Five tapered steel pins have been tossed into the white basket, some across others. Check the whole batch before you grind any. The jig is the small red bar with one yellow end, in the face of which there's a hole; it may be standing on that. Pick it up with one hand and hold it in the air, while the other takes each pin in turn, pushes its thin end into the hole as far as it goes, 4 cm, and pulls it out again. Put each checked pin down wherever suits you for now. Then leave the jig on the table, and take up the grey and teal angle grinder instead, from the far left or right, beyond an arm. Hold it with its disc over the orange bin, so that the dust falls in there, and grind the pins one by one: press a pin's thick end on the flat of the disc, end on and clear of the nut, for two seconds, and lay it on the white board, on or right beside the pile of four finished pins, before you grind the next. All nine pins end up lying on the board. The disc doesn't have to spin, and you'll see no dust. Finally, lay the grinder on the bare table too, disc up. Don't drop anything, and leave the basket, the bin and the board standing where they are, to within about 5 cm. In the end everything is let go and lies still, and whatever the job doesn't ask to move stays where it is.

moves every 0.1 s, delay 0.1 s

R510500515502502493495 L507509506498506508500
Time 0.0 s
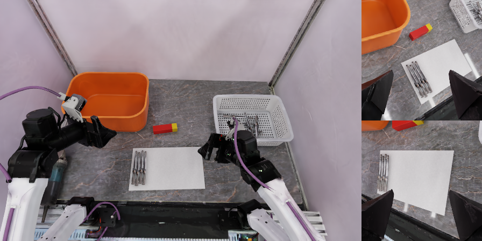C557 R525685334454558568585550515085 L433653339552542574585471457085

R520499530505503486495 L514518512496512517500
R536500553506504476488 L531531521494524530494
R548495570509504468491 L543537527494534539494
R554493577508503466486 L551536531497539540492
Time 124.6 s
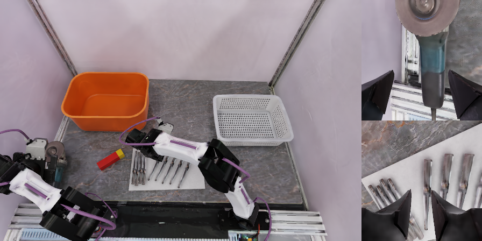C557 R472716344511585551592510463030 L360701317477577559596526504083

R502501499
R502501498
R502501498
R502501498
R502501498
R502501498
R502501499
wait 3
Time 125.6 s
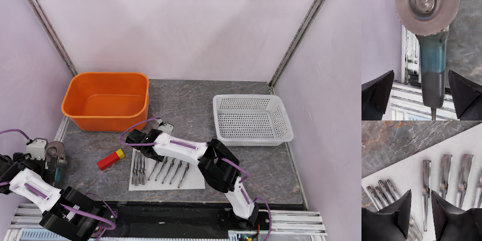C557 R472716344511585551593510463030 L360701317477578558596526504083

hold
R502509499498500499500 L494507501502497504500
R504518499496501497500 L488514503503494507500
R504526499496501495500 L489525502503493506500
R503531499495501494500 L492529502503493505500
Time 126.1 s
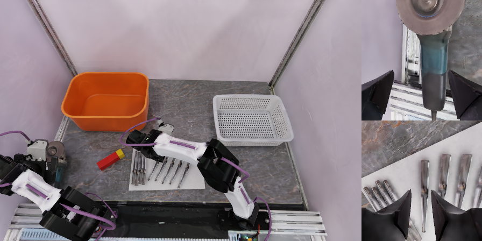C557 R473718344513586550593508463030 L359704317474577558596528506083

R502526500496501496500 L494529503501495501500
R499518501497501498500 L497530504499497497500
R497508503 L498531503497499493500
R496503503 L500533502496499490500
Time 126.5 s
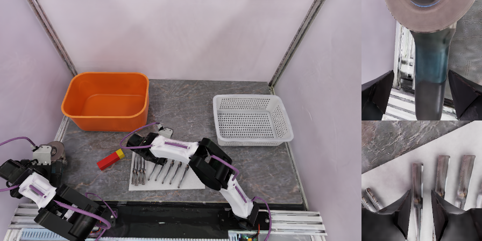C557 R474726343519586547593500463030 L359715316473579555596526511083

R496501503 L503530500495500490494
R496501503 L506525499496500491494
R496501503 L505515500498500495500
R497501503 L503507501
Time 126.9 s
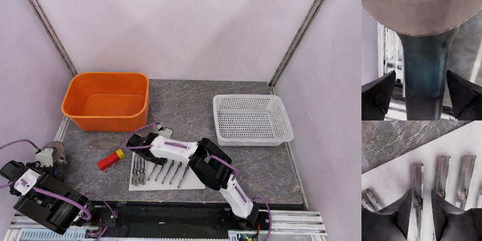C557 R474726343519586547593500463030 L360724316482585550598515510078

R496501503 L503503501
R496501502 L503503501
R496501502 L504503501
R498501501 L504503500
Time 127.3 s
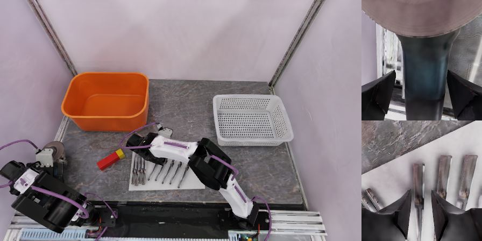C557 R474726343518587547593500463030 L359724316482585550598515510078

L504503500
L503502500
hold
hold
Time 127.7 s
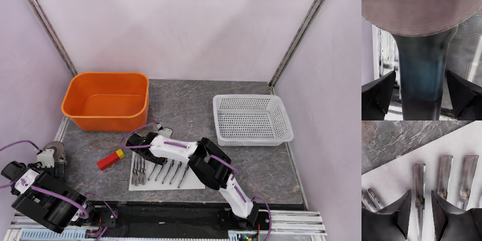C557 R474726343518587546593500463030 L360725316483585550599514510078

hold
R499501500500500500470 L500499501500500500460
R499501500500500500470 L500499501500500500460
R499501501500500500482 L500499501500500500460
